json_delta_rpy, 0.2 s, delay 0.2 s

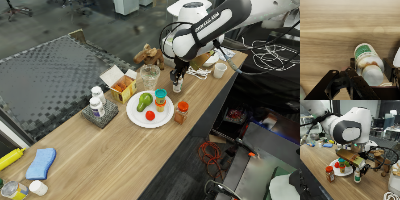R 575 -150 81, 1 0 -100, 0 100 0, 43. Camera 285 415 644, 42 -51 -75, -77 -64 0

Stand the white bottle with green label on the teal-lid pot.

{"arm": {"position": {"x": -0.1, "y": 33.9, "z": 34.9}, "grip": 0.04}}
